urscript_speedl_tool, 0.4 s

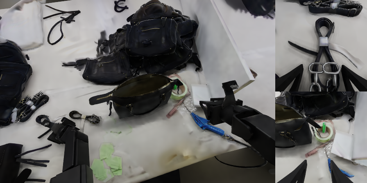R 263 427 195, -18 67 72, 97 0 24, 43. L -426 658 151, -76 57 31, 39 2 92, 71. Base. Camera 675, -1 87 49, 100 1 0

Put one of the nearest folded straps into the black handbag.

speedl(in_tool([0.000, 0.000, 0.000, 0.00, 0.00, 0.00]), a=5) # right
rq_move(144) # right
speedl(in_tool([0.006, 0.010, 0.001, -0.01, 0.01, -0.01]), a=5) # left
rq_move(79) # left
set_base([0.000, 0.000, 0.000])
